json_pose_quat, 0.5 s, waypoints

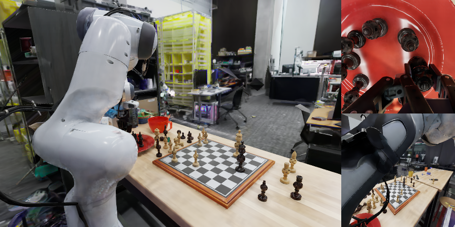R 349 496 43, 0 -2 -100, 0 100 -2, 27. Camera -100 -405 431, 64 73 -26, 75 -66 -3
{"arm": {"position": [0.349, 0.496, 0.043], "rotation": [0.002, 0.002, 1.000, -0.009], "gripper": 0.027}}

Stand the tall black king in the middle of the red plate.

{"arm": {"position": [0.348, 0.496, 0.043], "rotation": [0.003, 0.003, 1.000, -0.009], "gripper": 0.059}}
